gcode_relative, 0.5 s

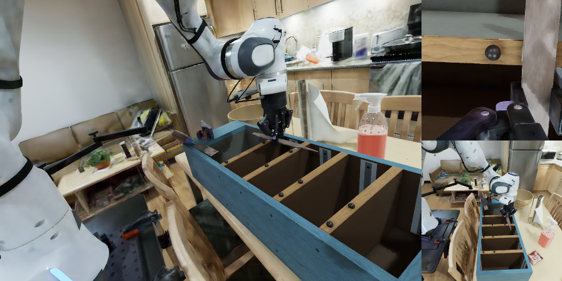R 619 -13 177, -1 1 -100, 100 -2 -1, 22. Camera 164 -440 483, 42 82 -39, 81 -53 -24

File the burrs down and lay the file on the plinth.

G91 G1 X-1.8 Y-43.2 Z-5.9 A0.0 B0.0 C0.0 S0.0
